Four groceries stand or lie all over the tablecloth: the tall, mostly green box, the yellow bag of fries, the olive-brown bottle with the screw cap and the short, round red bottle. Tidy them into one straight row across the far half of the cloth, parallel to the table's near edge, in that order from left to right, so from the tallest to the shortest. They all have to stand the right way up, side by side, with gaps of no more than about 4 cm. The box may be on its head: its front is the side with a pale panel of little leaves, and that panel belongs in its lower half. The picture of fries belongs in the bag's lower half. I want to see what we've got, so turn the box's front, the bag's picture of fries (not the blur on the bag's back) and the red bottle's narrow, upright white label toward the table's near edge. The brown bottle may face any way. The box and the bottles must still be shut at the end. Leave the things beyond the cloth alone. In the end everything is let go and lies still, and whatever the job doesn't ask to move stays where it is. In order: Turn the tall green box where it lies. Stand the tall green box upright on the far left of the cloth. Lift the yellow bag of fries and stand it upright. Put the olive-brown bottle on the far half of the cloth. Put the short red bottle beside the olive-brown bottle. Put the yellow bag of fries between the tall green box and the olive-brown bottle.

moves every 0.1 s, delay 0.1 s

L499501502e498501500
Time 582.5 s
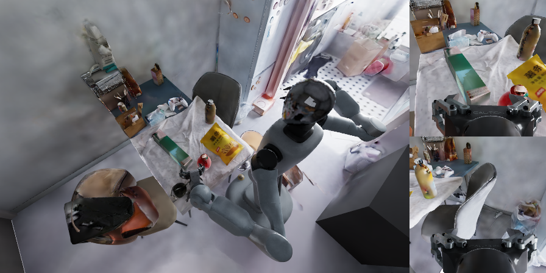C557 R646744506427557538546499589101e736709395 L480749362477560577595498530101e573707255

L497504507499502503500e492503500
L494508515498506506500e483507501
L491511523498509508500e473510503
L488514530498511510500e466512504
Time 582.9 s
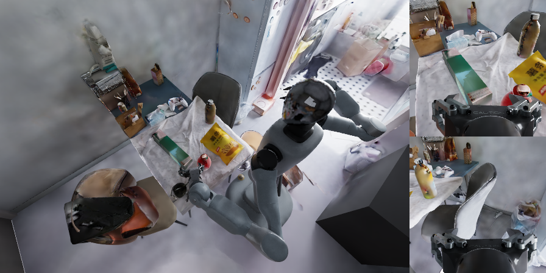C557 R646744506427557538546499589101e736709395 L478752368478560577597506523101e566709256

L487516537497513513500e460512507
L488515544495515517500e454510510
L490514550495518519500e449507514
L493512555495521521500e445504518
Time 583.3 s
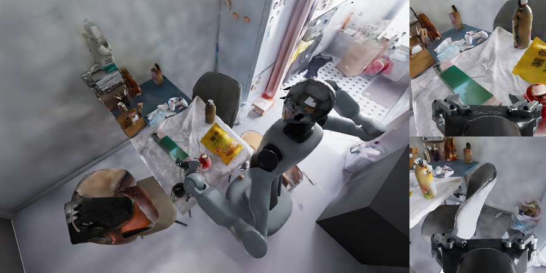C557 R646744506427557538546499589101e736709395 L473758385481560578595531500101e548712261

L494511557494523524500e442499522
L498508557493525527500e442492526
L501507555492527528500e443485529
L504506551490529529500e446477532
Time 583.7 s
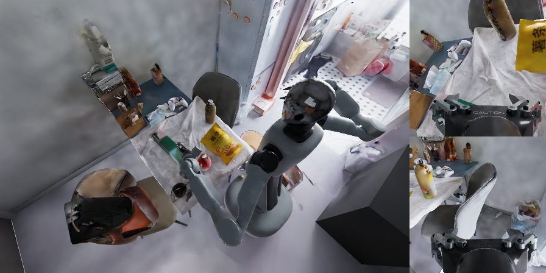C557 R646744506427557538546499589101e736709395 L471761406484561578575559469101e528711269

L504507544489530531500e451470534
L503507535488530531500e458463534
L501509524486530530500e465457534
L496509514485529530500e472454533
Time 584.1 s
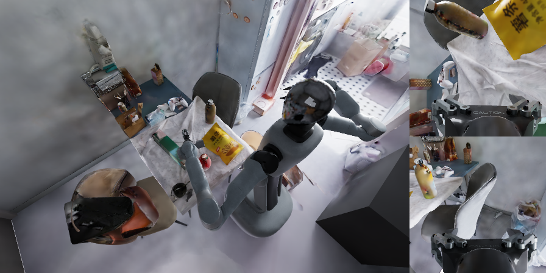C557 R646744506427557538546499589101e736709395 L473764424489569572513573433101e508695284

L490508504484528529500e480450531
L482509489481526528500e488447528
L475507479480522526500e494449525
L471502473480519523500e500452522
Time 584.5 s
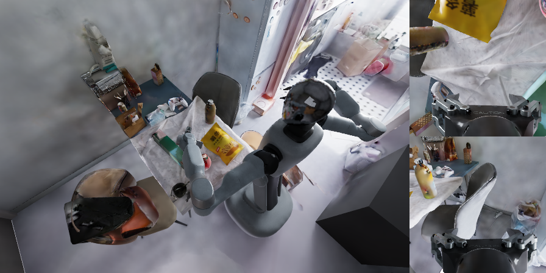C557 R646744506427557538546499589101e736709395 L467767422484580558459548423101e501676296

L468498469480516520500e504456519
L466493467482513518500e507461516
L469491467484510515500e509466512
L473491471486507512500e509473509
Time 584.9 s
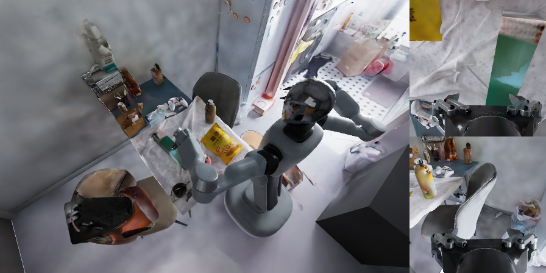C557 R646744506427557538546499589101e736709395 L454764409472587540434513426101e503660302

L479492478490504509500e507481507
L488494486494502505500e505489503
L496498493e502495501
L498499498
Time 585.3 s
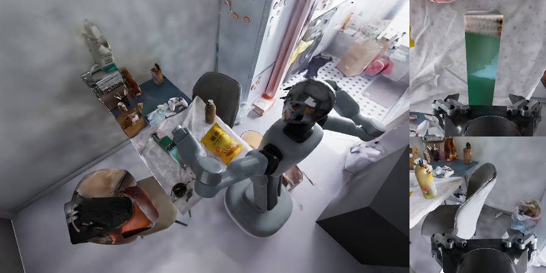C557 R646744506427557538546499589101e736709395 L449762403466588533431500428101e505654305

hold
hold
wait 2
L498505502
L496510505
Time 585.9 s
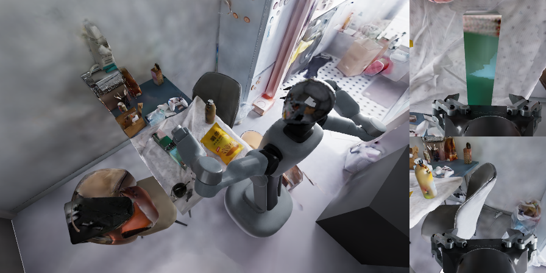C557 R646744506427557538546499589101e736709395 L448763403466588533431500428101e505654306

L495513507
L495511508
L495511507e495497515
L495511507e495497515
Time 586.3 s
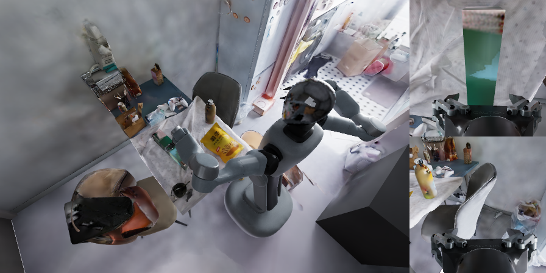C557 R646744506427557538546499589101e736709395 L446768406466588533431500428101e502654310

L495512506
L495512507
L495511508501501500500
L495511507
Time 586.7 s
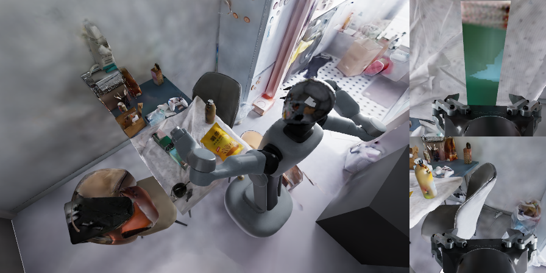C557 R646744506427557538546499589101e736709395 L445773409466588533430500428101e500655316

L495511506
L494511506
L494511506
L494512505
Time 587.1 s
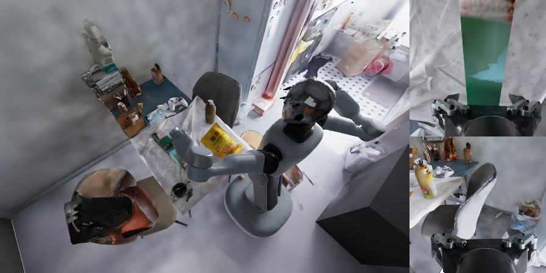C557 R646744506427557538546499589101e736709395 L443778411466588534430501428101e497657320

L495512506
L494512506
L495510505
L495509504
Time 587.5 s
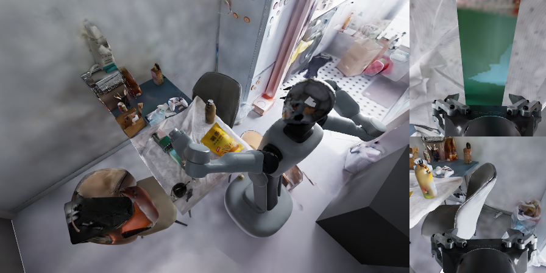C557 R646744506427557538546499589101e736709395 L441783413466588534430501428101e495659324

L496509505
L496509504
L497507504
L497506503
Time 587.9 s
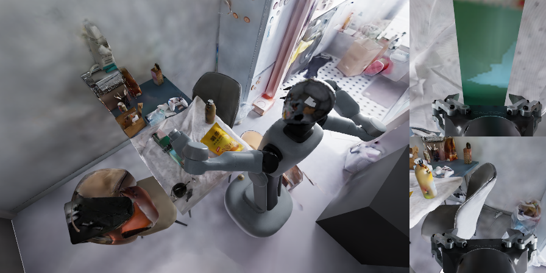C557 R646744506427557538546499589101e736709395 L439786414466588534430500428101e494660327

L498504503
L499502502500499500460
L500501502500499500460
L499500501500500500460
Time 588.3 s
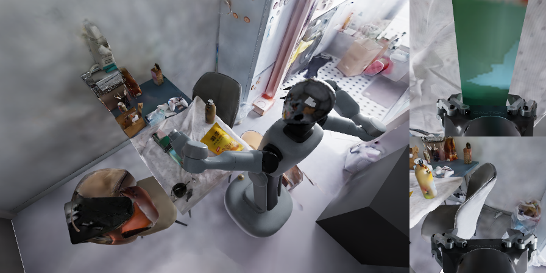C557 R646744506427557538546499589101e736709395 L439787415466588533431500428074e493661329

L500500500500500500460
L499500500500500500460
L499500499500500500460
L500501499
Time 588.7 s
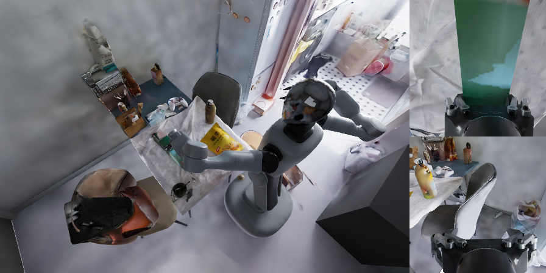C557 R646744506427557538546499589101e736709395 L439787415466588533430501428072e493661329

L500498499
L500496499
L500492500
L500487502
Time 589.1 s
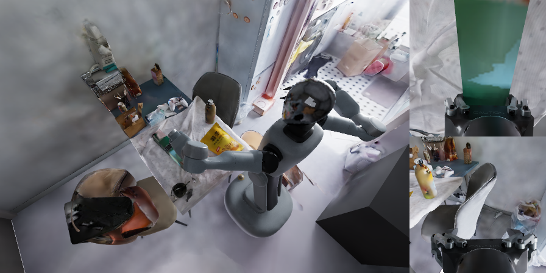C557 R646744506427557538546499589101e736709395 L439787414466588533430500428072e494660328

L499483504
L499482503
L500484502
L500490502
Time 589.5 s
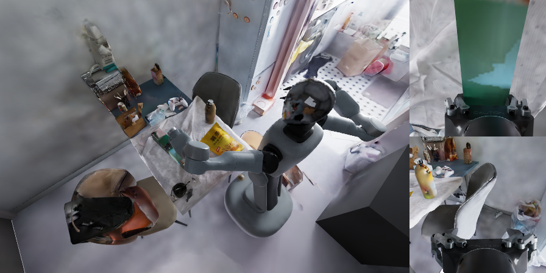C557 R646744506427557538546499589101e736709395 L439781414466588533430500428072e495658326

L500496503
L500498502
L500497503
L500497503
L500497503
L500497503
L500497502
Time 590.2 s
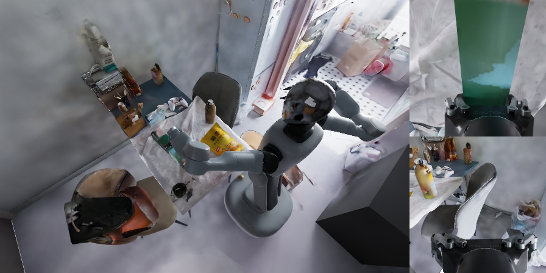C557 R646744506427557538546499589101e736709395 L439780414466588533430500428072e495658326

L500498502
hold
hold
hold
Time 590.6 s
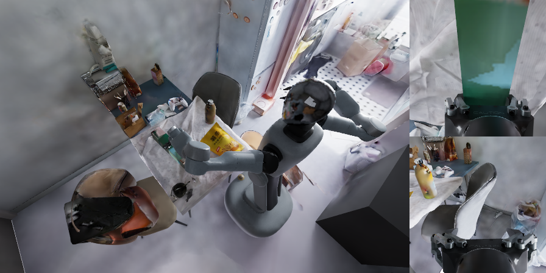C557 R646744506427557538546499589101e736709395 L439780415466588533430501428072e495658326

hold
L498500500501499500490e500500500
L493498502502496501490e500500503
L485496503502492502490e499498508
L478493505503488503490e499497513
L473490506504485504490e499497516
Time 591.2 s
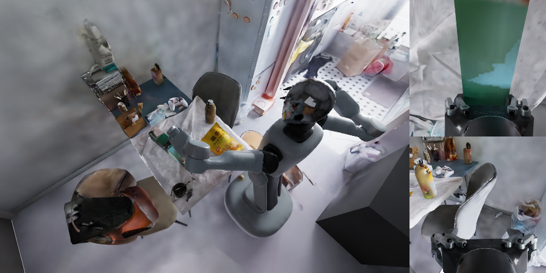C557 R646744506427557538546499589101e736709395 L434778416461586533439502421072e495657329

L469489504504481504490e499497519
L468489501505478504490e499497522
L469489499505475504490e499497524
L472492493503473503490e499498527
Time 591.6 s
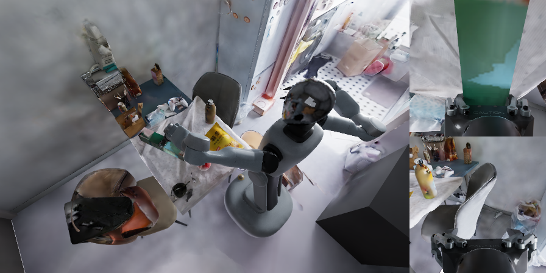C557 R646744506427557538546499589101e736709395 L422774416447582523468506406072e495656338

L478494490503472502490e500499528
L484496487503470501490e501500528
L494500484502470500490e501501529
L503503484501470499490e502502529
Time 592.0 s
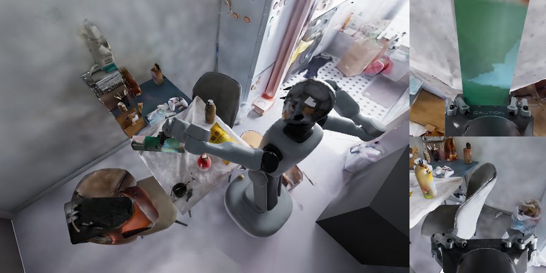C557 R646744506427557538546499589101e736709395 L416774411441581501511509401072e495656349

L513507485500471497490e502503528
L521509488500472495490e502504527
L526509490500474494490e503504524
L528508493499477494490e503504522
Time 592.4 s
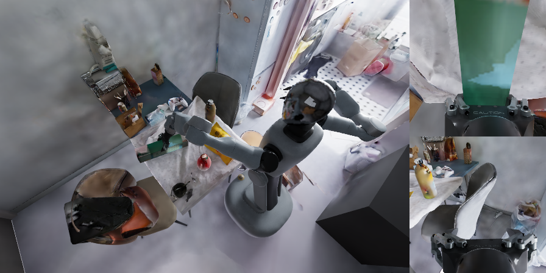C557 R646744506427557538546499589101e736709395 L424777405450585480548507412072e496657358

L528508495499481495490e503504519
L526507498499485496490e503503515
L520505499499489496490e502503511
L511503500500493498490e501502506
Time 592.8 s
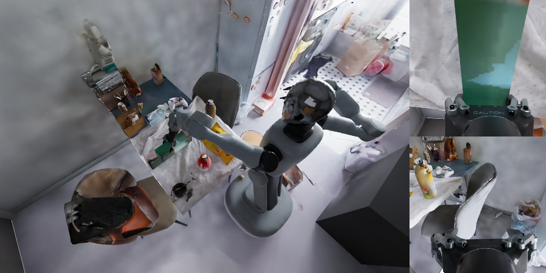C557 R646744506427557538546499589101e736709395 L436781403465588467569501428072e497658365

Le500501502
hold
hold
hold
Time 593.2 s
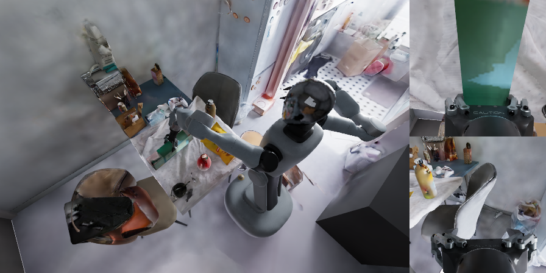C557 R646744506427557538546499589101e736709395 L438781403467588466572501431072e497659367

hold
L498506499
L498511499
L499512500
L500510501e502502510
L500508501e504500511
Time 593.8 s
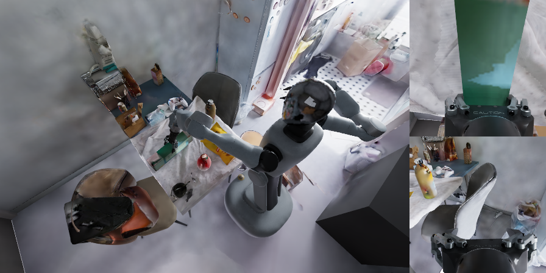C557 R646744506427557538546499589101e736709395 L438785403467588466572501431072e497661368

L499506499
L499504499
L500502499
L500501500500500500524
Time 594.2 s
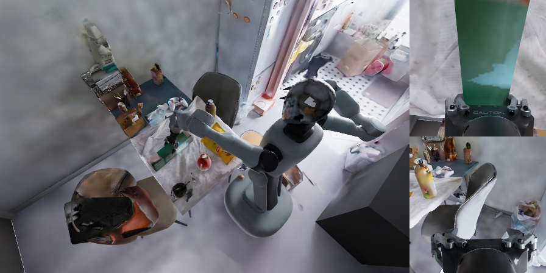C557 R646744506427557538546499589101e736709395 L438787403467588466572501431072e497661371

L500501500500500500524e503498506
L500501499500500499521e503497506
L500500498499501499507
hold
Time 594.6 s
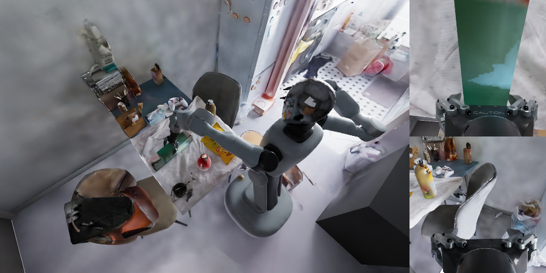C557 R646744506427557538546499589101e736709395 L437787403467588466572501431094e498660372

hold
hold
hold
L502495502
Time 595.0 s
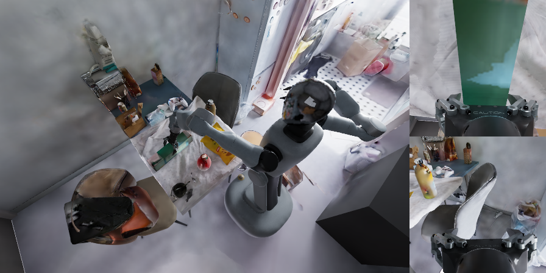C557 R646744506427557538546499589101e736709395 L437787403467588466572500431094e498660372

L504490505
L506487506
L507488505
L505491504e509489508
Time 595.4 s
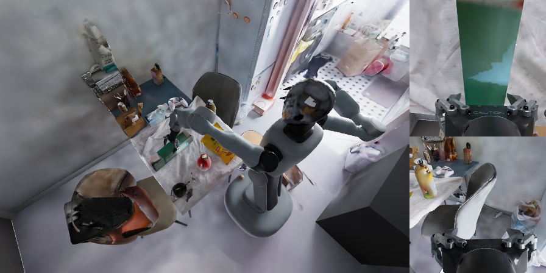C557 R646744506427557538546499589101e736709395 L439783405467588466572500431094e500658373

L505491504500500500506e510488509
L504488503500500500506
L505487504501500499505
L506488505
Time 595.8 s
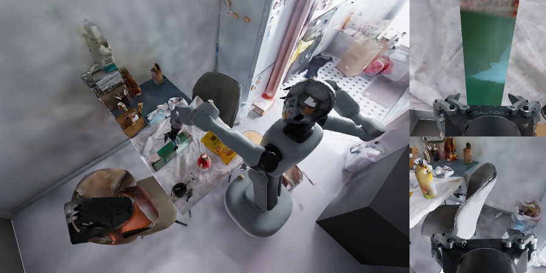C557 R646744506427557538546499589101e736709395 L441778407467588467572501431100e503653374

L507488505501500498500e509490505
L507488506e510489506
L503487504
L505490505504499493500
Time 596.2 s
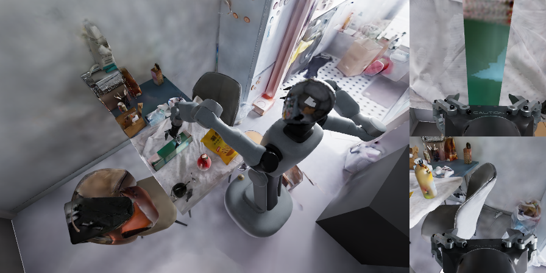C557 R646744506427557538546499589101e736709395 L443773409468589468572500431100e505649374

L505489507509498487500
L498491504508498492500
L498494505508499492500
L503497506511499487500
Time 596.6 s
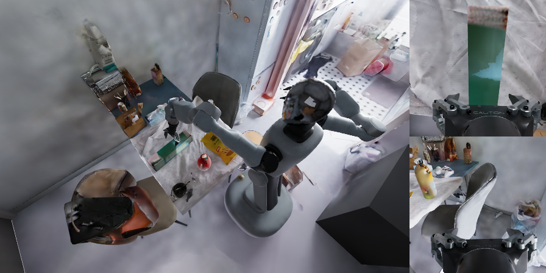C557 R646744506427557538546499589101e736709395 L445770412483596477572496431100e502649367

L498495503513498486500
L498495503513498486500
L500496503514498487500
L499497502514499487500
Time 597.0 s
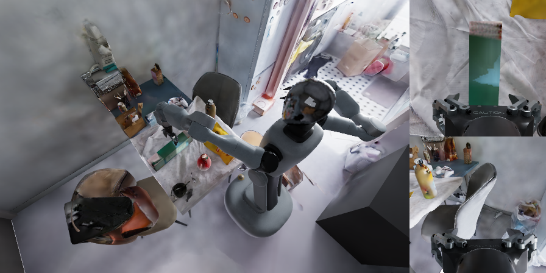C557 R646744506427557538546499589101e736709395 L445768413504600496573495432100e497654356

L500497500514499487500
L499497500515499488500
L499497498515499489500
L500498498515499489500
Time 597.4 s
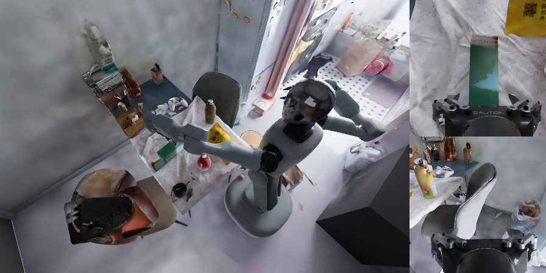C557 R646744506427557538546499589101e736709395 L446767413522596517572496431100e493661346

L500501498514500490500
L499504496513500491500
L499503497510500494500
L498504497505499497500
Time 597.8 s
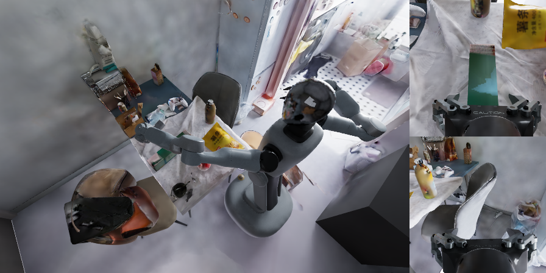C557 R646744506427557538546499589101e736709395 L446768412533589532572499430100e490667339

L499503500e499501504
L500504499e500500506
L498505498501500500500
L499505499
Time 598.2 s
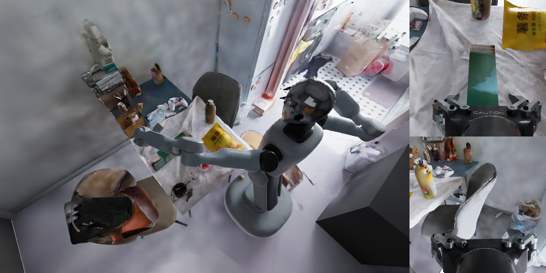C557 R646744506427557538546499589101e736709395 L446769412534587535572500431100e489669339

L499506498501500499500
L499505499
L499505499501500499500
L500504499
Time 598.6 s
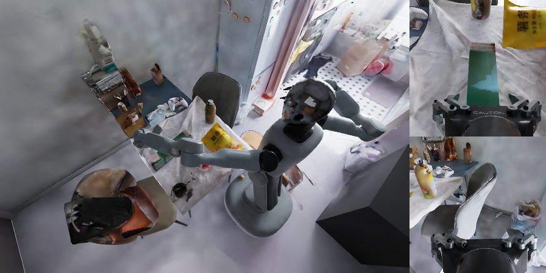C557 R646744506427557538546499589101e736709395 L445771411535586537572500431100e489671339

L500505498501500499500
L499504499
L499503499
hold
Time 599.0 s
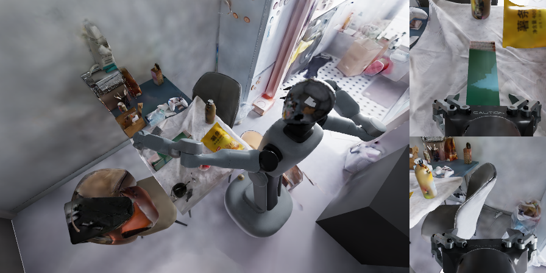C557 R646744506427557538546499589101e736709395 L445773411536586537572500431100e488672339

hold
hold
L499506499
L498511498
L497514497
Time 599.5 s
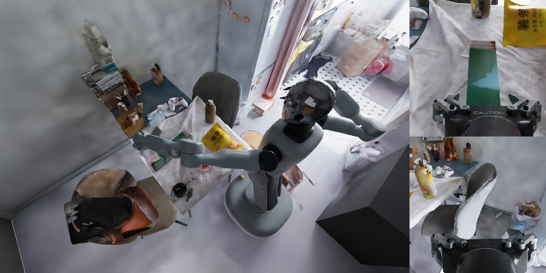C557 R646744506427557538546499589101e736709395 L445775410536585537572500430100e488673339

L496510499
L497511499
L497512499
L497514498
